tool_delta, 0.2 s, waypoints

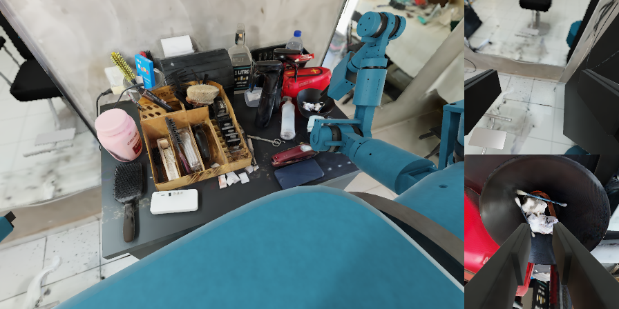R 361 546 676, -22 95 23, -36 14 -92, 20. L -636 607 199, -37 64 67, 87 -1 49, 72. Base. Head -30 54. Camera 650, 2 81 59, 100 -2 0

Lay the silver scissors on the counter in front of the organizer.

R491527476500500500499 L500500500 B500500500
